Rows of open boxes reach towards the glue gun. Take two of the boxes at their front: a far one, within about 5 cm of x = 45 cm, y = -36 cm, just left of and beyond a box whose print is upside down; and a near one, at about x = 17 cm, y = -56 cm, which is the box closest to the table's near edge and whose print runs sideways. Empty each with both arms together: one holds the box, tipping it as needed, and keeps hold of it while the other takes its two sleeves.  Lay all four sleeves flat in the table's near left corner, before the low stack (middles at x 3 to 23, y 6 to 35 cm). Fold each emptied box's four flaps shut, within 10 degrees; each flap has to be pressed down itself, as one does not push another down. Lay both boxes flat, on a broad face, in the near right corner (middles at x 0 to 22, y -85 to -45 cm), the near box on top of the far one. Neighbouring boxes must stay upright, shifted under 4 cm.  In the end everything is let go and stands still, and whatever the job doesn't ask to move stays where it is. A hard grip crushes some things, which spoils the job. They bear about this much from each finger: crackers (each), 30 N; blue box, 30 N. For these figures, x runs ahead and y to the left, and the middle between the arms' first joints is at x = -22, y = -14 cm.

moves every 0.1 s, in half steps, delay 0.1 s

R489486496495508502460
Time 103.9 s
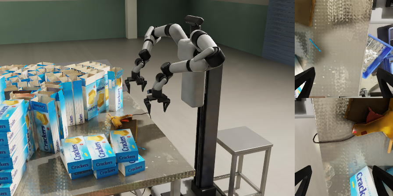C520 R483671745499600501405500467090e516583813 L516672658501600500594499534089e584584625

R479472492490518503460
R466458494487528506460
R469456491483530505480
R465452491483532506495e504474500
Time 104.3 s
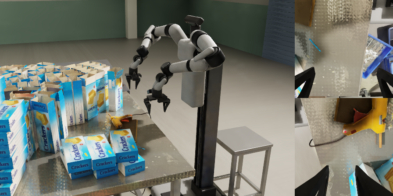C520 R477664743495600493402494481036e516581814 L516672658501600500594499534089e584584625

R465454491483534505500e502472494
R457446489485534507500
R450440486484534509500
R459446485483532506500
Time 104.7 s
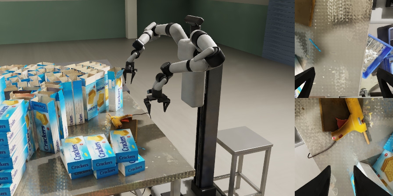C520 R470653740488598482401489506033e517578814 L516672658501600500594499534089e584584625

R460452487483532506500
R454462487483532506500e492490488
R443472487483534505500e487496484
R432476481483530506500
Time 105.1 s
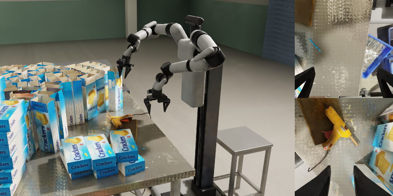C520 R460644739478594475406487531033e516577813 L516672658501600500594499534089e584584625

R428478476482526508500
R451492484488518504500
R454498485486520503500
R442498483483526505500
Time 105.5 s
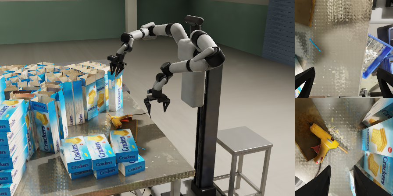C520 R447640736468590470414486549033e512579810 L516672658501600500594499534089e584584625

R450496486488520504500
R453496483487518501500
R439494482483524505500
R448496485487520506500
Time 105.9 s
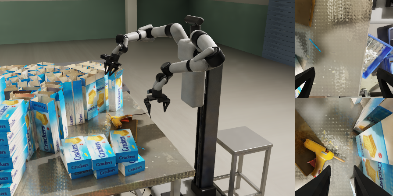C520 R436638735460586468423488563033e508582807 L516672658501600500594499534089e584584625

R454500485489518502500
R440498484484524503500e479508469
R449494483485520505500e484498473
R461492485490516505500
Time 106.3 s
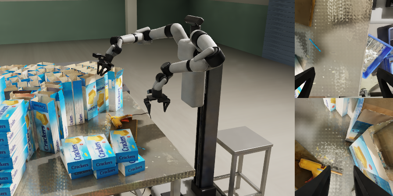C520 R424638734452582468435492576033e504585803 L516672658501600500594499534089e584584625

R458486482488516504500
R459490483489516502500
R468494488490514503500e490484475
R483496489495506502500
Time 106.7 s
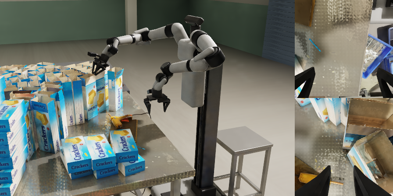C520 R416636732447578468444496583033e502586799 L516672658501600500594499534089e584584625

R483490489497504503500
R480490491495506502500
R483494489495506502500e496482482
R486494491495506502500e498478482
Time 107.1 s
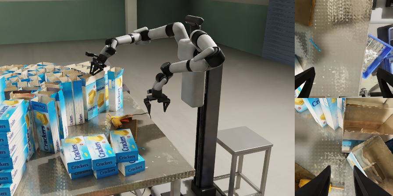C520 R412636731445577468448498585033e501584796 L516672658501600500594499534089e584584625

R489490490
R489488490495504502500
R491496490
R491498490496504500500e498482482
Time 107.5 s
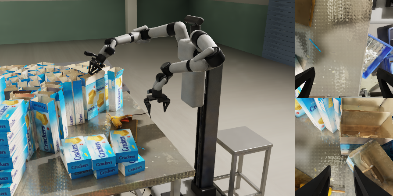C520 R410635731443576469450498587033e501581794 L516672658501600500594499534089e584584625

R492498493e501476481
R497492490
R498488489
R501496492
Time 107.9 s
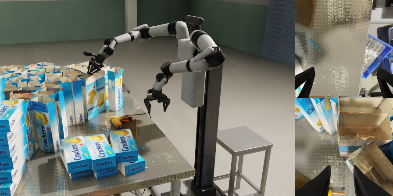C520 R409635731441575470452498588033e501579792 L516672658501600500594499534089e584584625

R501500492
R500500494
hold
hold
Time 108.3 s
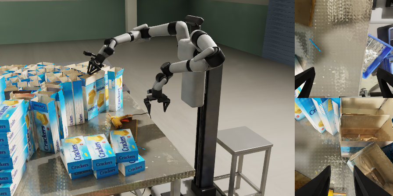C520 R409635730442575469452499588033e501579791 L516672658501600500594499534089e584584625

hold
R489514490
R476528478500502500500
R464538465
R460546459500502500500e474520431
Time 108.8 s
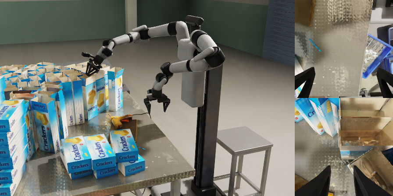C520 R405637728441575469453500588033e499581788 L516672658501600500594499534089e584584625

R472536471e485508443
R476522472
R470516478
R469518480
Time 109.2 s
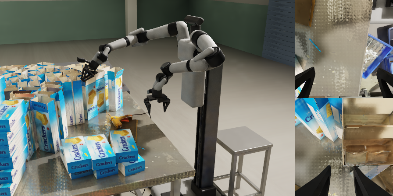C520 R398644722441574469455500589033e495584777 L516672658501600500594499534089e584584625

R482520480
R493520489
R494518493e499498468
R489514496e499496463
